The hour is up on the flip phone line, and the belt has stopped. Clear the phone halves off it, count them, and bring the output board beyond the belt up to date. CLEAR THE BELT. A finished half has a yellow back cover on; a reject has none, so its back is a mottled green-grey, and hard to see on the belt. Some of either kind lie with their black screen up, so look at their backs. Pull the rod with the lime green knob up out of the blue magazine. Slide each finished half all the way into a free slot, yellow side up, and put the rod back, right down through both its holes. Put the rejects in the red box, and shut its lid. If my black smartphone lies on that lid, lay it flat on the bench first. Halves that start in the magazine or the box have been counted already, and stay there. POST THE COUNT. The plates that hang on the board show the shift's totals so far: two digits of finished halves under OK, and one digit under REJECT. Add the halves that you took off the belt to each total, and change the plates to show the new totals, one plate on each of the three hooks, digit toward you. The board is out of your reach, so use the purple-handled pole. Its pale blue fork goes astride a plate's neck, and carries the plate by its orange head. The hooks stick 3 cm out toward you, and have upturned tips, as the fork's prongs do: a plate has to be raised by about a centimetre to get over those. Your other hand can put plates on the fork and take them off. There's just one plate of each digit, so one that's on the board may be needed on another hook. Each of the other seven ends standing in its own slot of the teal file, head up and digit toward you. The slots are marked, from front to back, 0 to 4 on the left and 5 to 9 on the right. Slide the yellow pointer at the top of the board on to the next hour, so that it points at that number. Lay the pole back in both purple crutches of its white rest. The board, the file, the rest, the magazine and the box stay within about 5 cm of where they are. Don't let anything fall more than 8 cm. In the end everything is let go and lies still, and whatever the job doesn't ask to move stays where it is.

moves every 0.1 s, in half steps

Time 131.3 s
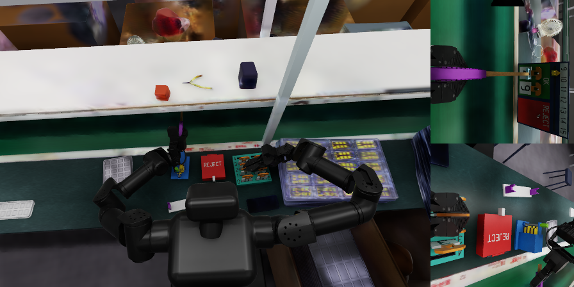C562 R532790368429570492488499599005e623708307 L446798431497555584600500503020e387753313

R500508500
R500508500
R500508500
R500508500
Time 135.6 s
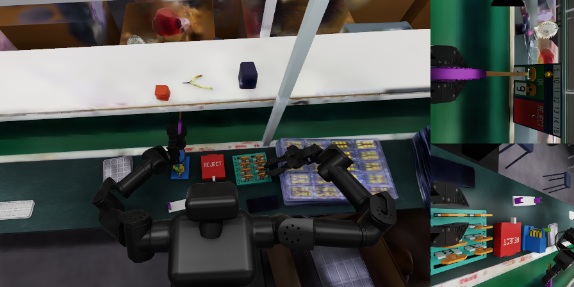C562 R557783363428569492489500599029e627713286 L447791430496554584600501504020e388754313

L595500481500504500490
L621504491
L632500496501506498490e590544533
L627500498e596540527
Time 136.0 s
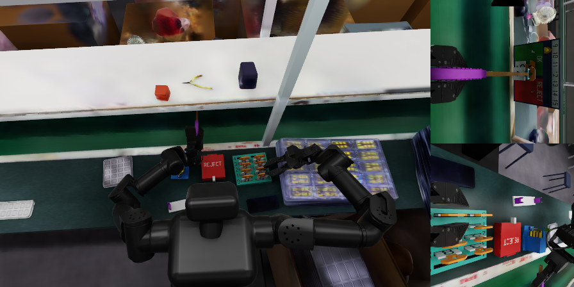C562 R557783363428569492489500599029e627713286 L472791428499553585600501501020e401760319

L605504498498502499490
L590504502
L552504520
L529504533
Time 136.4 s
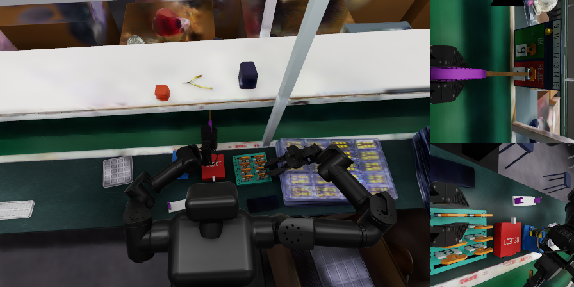C562 R557783363428569492489500599029e627713286 L487791429500554584600500500020e414763324

L504504539
L502502534
L498502519
L499500506
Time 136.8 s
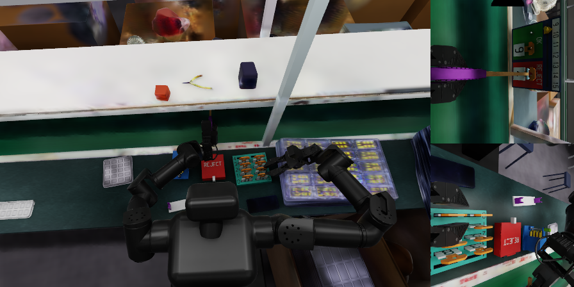C562 R557783363428569492489500599029e627713286 L487791435499554584600501501020e418761327

hold
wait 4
L501502507500502500490
L500504513
L498502519
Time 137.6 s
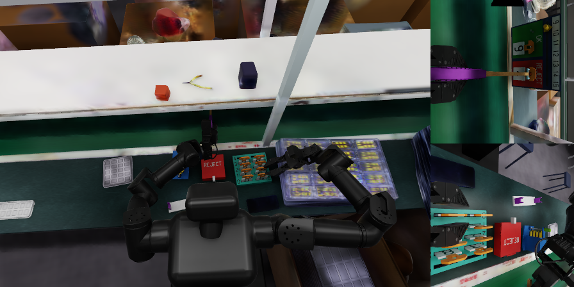C562 R557783363428569492489500599029e627713286 L487792437500554584600500500020e418761328

L500500520
L499498522
L497500521
L497506516
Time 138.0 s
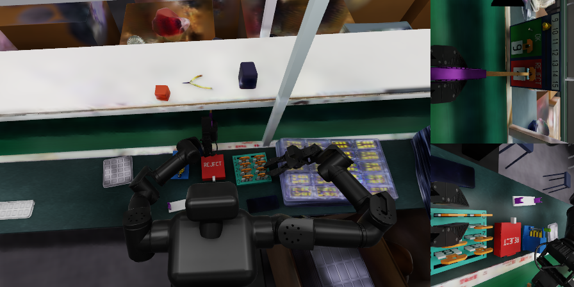C562 R557783363428569492489500599029e627713286 L487792441500554584600500500020e420759329

L498512510
L498518504
L500522500
L499524497
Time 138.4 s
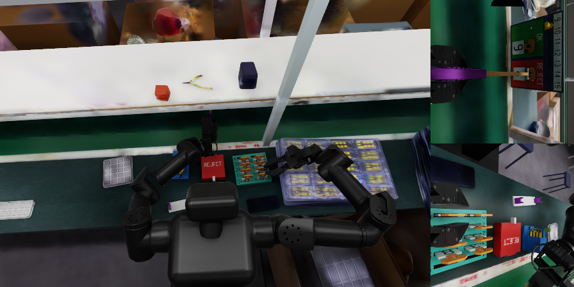C562 R557783363428569492489500599029e627713286 L487795442500554584600501500020e420760329

L502524496e497498501
L501516498e496496503
L498506499
L496500500
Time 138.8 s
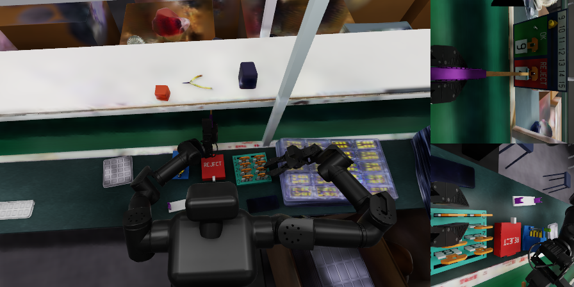C562 R557783363428569492489500599029e627713286 L488798442500554584600501500020e420759330

hold
hold
hold
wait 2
R490510498500498500485 L500500487
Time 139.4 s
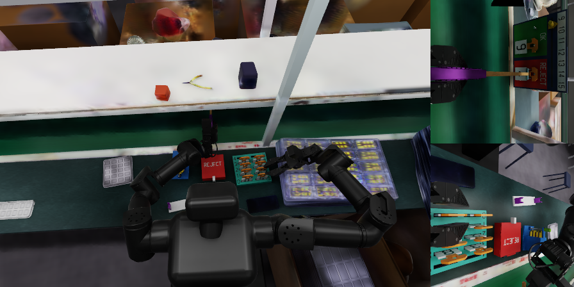C562 R557783363428569492489500599028e627713287 L487797441500554584600501500020e420760329

R479522497502498501485 L499500473
R478530494500500500488 L501502461
R481532493498500499495 L501504456
R487532494 L502504457
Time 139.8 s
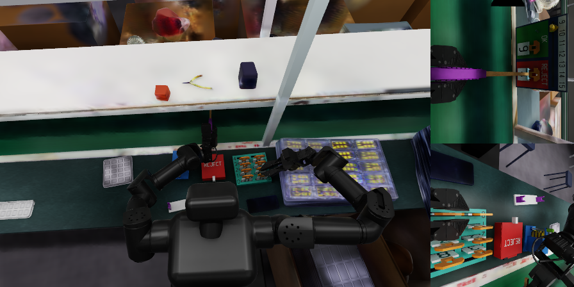C562 R553789362428569492489499599015e626712290 L487797434500554584600501500020e416762326

R495532496 L502502459
R501530498 L503502475
R501528498 L502502492
R501516498
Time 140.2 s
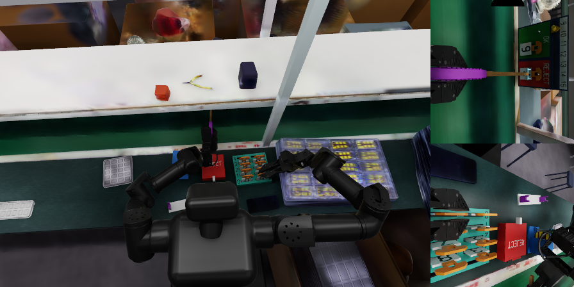C562 R553794362428569492489500599015e626712293 L487798430500554584600500500020e415763324

R501506498
R500500500500500500485
R500500500500500500485
R500500500500500500492
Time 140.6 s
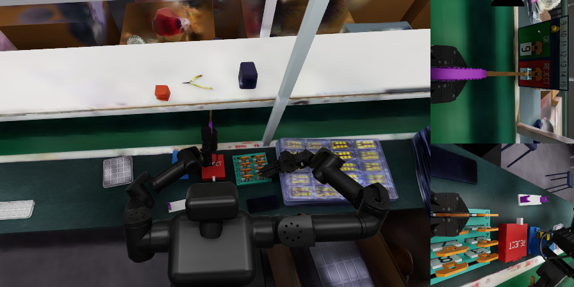C562 R553794362429570492488500599005e626712293 L487798430500554584600500500020e414763324

hold
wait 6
R500484500 L497496474498502499490
R500468500 L495492449498504499490
R499452502 L493486411500508500490
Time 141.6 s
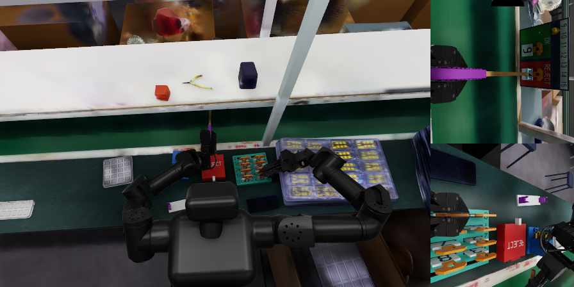C562 R553791362429570491488501599005e626712291 L486796423501554584600501498020e410764320

R499446502 L493482384500510500490
R498418504 L494484367498512499490
R498392504 L493482364498514499490e443518418
R493376519506504501496 L476484367500518500490e427502411
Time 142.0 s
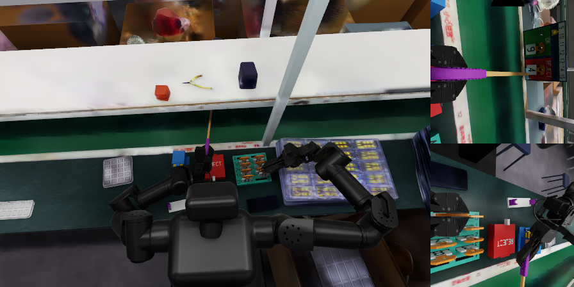C562 R553774362429570491489502599005e627712286 L482792397508554584599501490020e395764307

R490376531504510500496 L460484373499520497490
R475416572504526502496 L442484384498528499490
R462458610504542500496 L432484391500534500490
R446486611501544498496 L415486398500536500490
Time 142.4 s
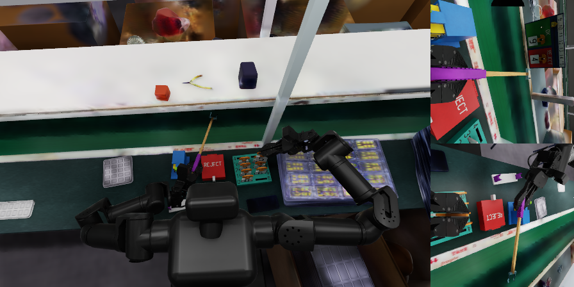C562 R547760379429569510514500599005e626709292 L469789373526554580595500468020e372745289

R433492606500540500496 L416492397498538499490
R416510589500534500496 L412494401499536502490e440276445
R408526578501530498496 L414500400496536503490
R399540561496526498496 L427506415496528505490
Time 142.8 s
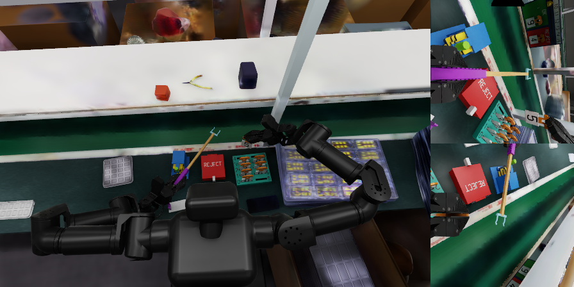C562 R530762399434569530540499591005e621702310 L453786354547553570583501444020e360704278

R395546555496524498496 L435510432496520505490
R392548551498522499496 L471508473496512500490e508452511
R393548549498522499496 L498510510e500498513
R407542543498518499496 L512500512
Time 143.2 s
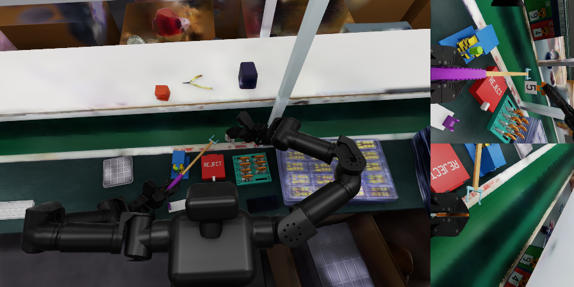C562 R509771411441569541557499582005e609698330 L448787350552555566578500438020e361693279

R419534537498514499496 L505498503
R445524527498510499496
R460514514499506502496
R482506509
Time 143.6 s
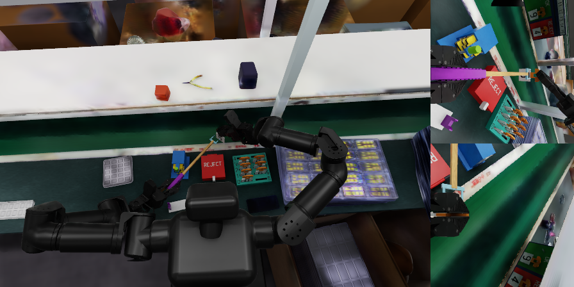C562 R499776416444569545562500578005e600699340 L449787350552555566578500438020e361694279

R493502501e493492506
Re496490503
hold
hold
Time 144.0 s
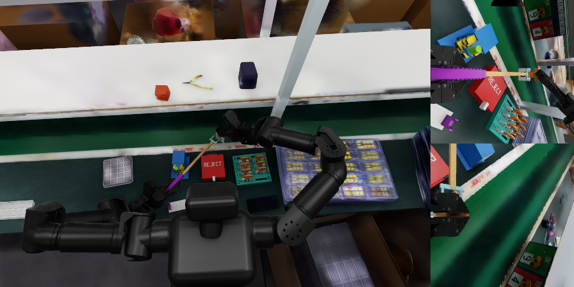C562 R498776417444569545563500578005e600699340 L449787350552555566578500438020e361694279

hold
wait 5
L506496507499502502490
L510492511
L517488519
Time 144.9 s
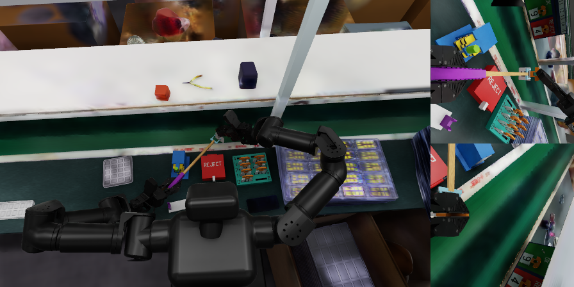C562 R498776417444569545563500578005e600699340 L450786351552556565578500437020e361694279

L518494522
L518494522
L517496521
R500508500 L509496513
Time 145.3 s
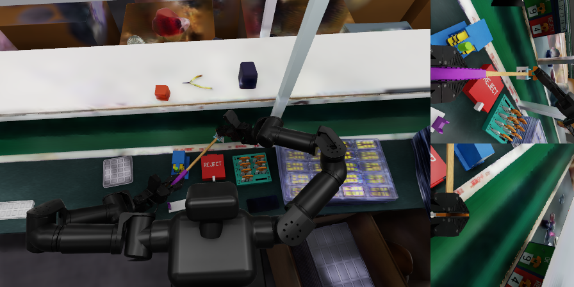C562 R498776417444569545563500578005e599699340 L453786355552556565578500437020e360698279

R500516500 L504496506
R501516498501500498518
R501510498501500498518
R500502500501500498514
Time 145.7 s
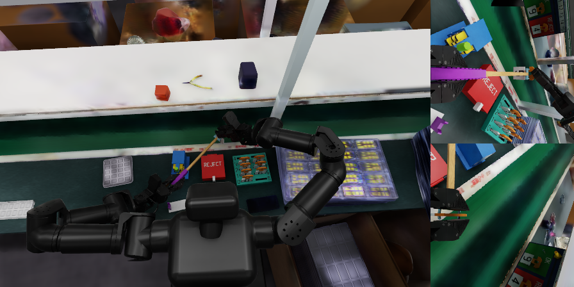C562 R498777417444569545563499578016e599699341 L453786355552556565578500437020e360698279

R501502498498500499506
hold
hold
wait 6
R514480489500500500507
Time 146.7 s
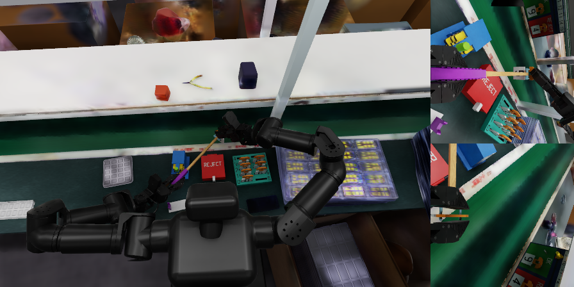C562 R499777416444570545562500578021e600699340 L453786355552555565578500437020e360699279

R527460480500500500507
R540436472502502501505
R547426465
R537438473 L497480516501496498490
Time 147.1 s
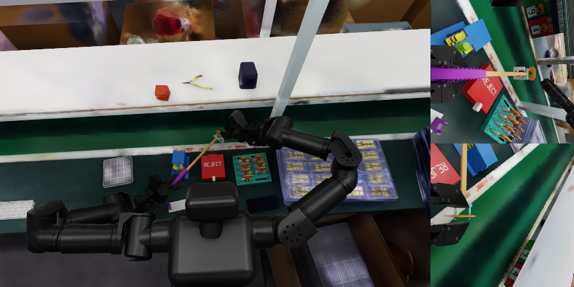C562 R507766410445570545563500578027e607695332 L453785356552555565578500438020e360699279

R524456482 L496462531501492498490
R511480490 L493446567504482500490
R505492498 L493440596505474498490
L493454618507470499490
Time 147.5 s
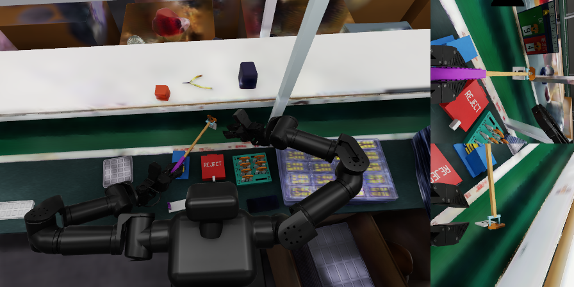C562 R509762408444570546563499578027e610694329 L451777371541555573587500451020e361704281

L492476631504466500490
L488486638504462497490
L488482640505462498490
L487488637504464497490
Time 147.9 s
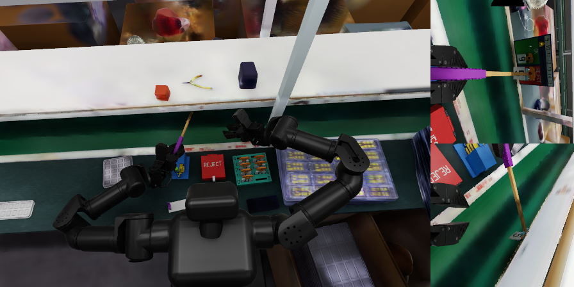C562 R509762408444570546563499578027e610694329 L449775398520554582597500476020e368738290

L487490637504464497490e592624587
L488530620500466500490e593602575
L490560606498470499490
L491580571496480500490
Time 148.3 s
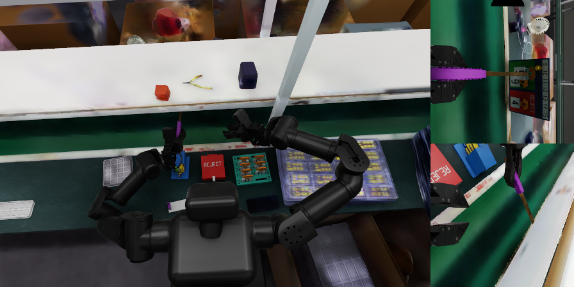C562 R509762408444570546563500578027e610694329 L446782422501553585600500499020e385757304

L496580547496488498490
L497556540498494499490
L499532539
L498510541
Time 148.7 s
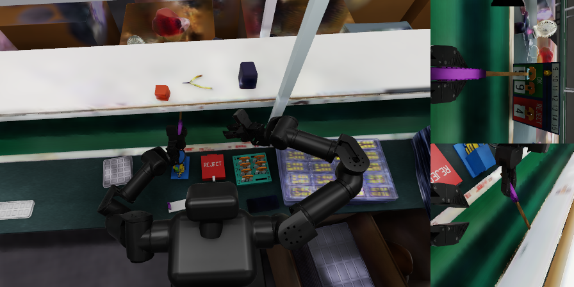C562 R509762408444570546563500578027e610694329 L446791429497554584600500503020e391761308

L498504537e525506523
L500502520e516506512
L497500505
hold
